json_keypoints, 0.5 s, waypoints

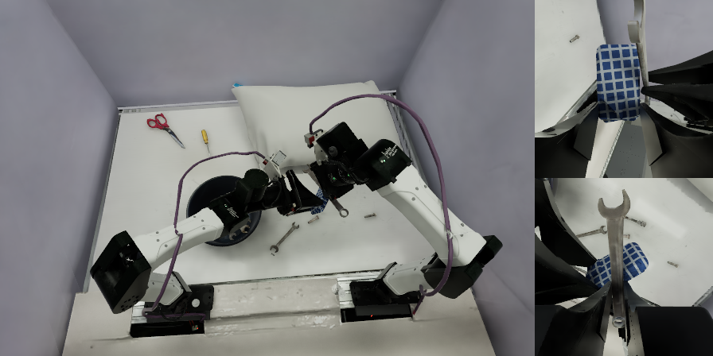R 222 -121 264, 36 24 -90, 53 -85 -1, 14. L 205 -84 229, 29 -91 -28, -12 -32 94, 51. Camera -111 41 969, 47 -1 -88, -3 -100 -1
{"right": {"points": [179.1, -148.9, 372.4, 213.1, -106.1, 264.2, 231.4, -135.2, 263.9]}, "left": {"points": [170.0, 25.7, 262.4, 201.0, -95.6, 262.3, 209.3, -72.5, 195.5]}}

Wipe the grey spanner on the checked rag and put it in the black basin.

{"right": {"points": [174.3, -152.9, 372.8, 209.1, -119.4, 262.5, 219.6, -136.4, 262.5]}, "left": {"points": [206.9, 53.8, 274.4, 259.6, -54.3, 260.9, 262.1, -44.7, 230.9]}}
